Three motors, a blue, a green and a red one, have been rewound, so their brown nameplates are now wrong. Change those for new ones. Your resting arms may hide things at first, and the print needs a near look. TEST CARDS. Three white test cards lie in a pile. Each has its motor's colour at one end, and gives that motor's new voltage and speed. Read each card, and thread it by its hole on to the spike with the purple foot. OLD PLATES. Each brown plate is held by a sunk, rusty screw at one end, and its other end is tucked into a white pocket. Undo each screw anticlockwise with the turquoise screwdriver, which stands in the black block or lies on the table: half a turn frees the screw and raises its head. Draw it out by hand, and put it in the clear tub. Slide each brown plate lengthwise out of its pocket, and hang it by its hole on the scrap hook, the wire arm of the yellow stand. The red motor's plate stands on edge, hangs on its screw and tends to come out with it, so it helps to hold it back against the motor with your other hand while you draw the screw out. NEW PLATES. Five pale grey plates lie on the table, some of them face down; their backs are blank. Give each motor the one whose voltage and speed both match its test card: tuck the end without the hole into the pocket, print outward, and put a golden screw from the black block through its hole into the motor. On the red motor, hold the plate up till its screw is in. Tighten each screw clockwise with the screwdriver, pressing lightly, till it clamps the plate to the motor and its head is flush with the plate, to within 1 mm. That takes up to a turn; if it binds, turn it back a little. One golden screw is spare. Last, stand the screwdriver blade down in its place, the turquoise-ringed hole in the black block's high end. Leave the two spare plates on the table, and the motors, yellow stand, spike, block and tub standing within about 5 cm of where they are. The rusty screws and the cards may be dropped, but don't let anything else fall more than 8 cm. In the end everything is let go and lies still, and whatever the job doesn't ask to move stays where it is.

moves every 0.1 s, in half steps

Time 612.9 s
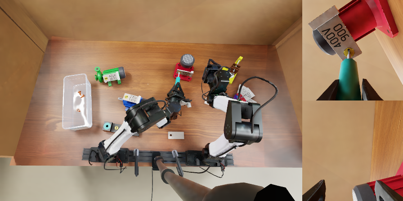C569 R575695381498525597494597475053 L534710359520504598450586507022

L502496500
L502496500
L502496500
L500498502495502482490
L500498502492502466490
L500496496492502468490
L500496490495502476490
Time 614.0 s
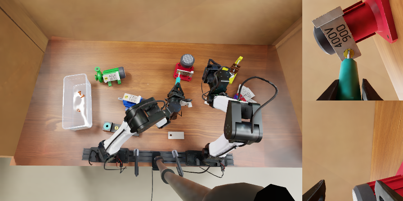C569 R575695381498525597494597475053 L534710359521505598459591504022

L495498480500500494490
L495498482500500494490
L495496484500498492490
L497494484500498492490
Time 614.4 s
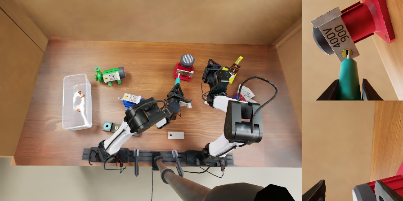C569 R575695381498525597494597475053 L534711358522506597458591504022

L497492484500498492490
L495490488502498492490
L500488490502498492490
L502488494
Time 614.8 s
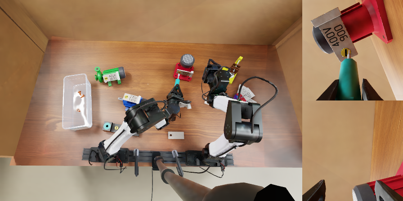C569 R575695381498525597494597475053 L533712357522506597461592504022

L500490498
L498490500
L498492500
hold
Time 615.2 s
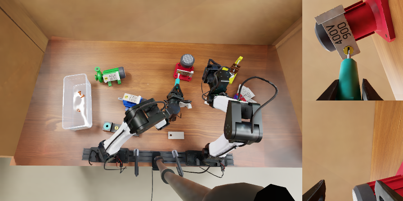C569 R575695381498525597494597475053 L533710357521505598462592504022

hold
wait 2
L502502500497502486490
L502502500497502472490
L500502502494502460490
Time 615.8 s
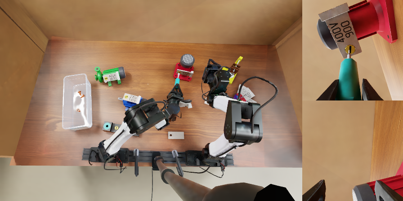C569 R575695381498525597494597475053 L533709357521503598470595503022

L502508502492502456490
L500514502490504454490
L500516502490504452490
L500520502490504452490
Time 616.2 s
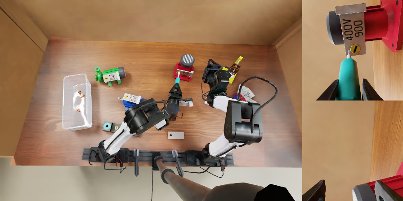C569 R575695381498525597494597475053 L533707357521501598494600501022

L500524502490504452490
L500530504490504454490
L498538504488504457490
L500542504486506459490
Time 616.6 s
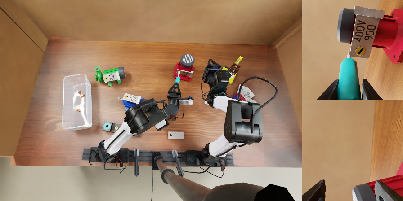C569 R575695381498525597494597475053 L533706356521498598520598498022

L500540504488506457490
L502538502480506427490
L502542502473508399490
L502538504468508375490
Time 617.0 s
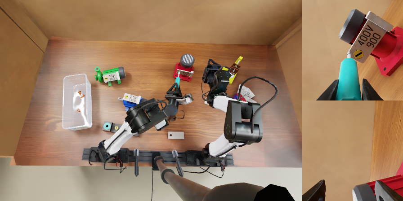C569 R575695381498525597494597475053 L533706356522496598557582491022

L502536504465508364490
L502536504465508358490
L502534506463508356490
L502534506463508354490
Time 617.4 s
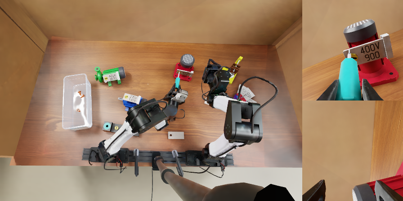C569 R575695381498525597494597475053 L533707356521496598595522480022

L502532506463508354490
L502532506463508354490
L502532508463506354490
L502532508463506354490
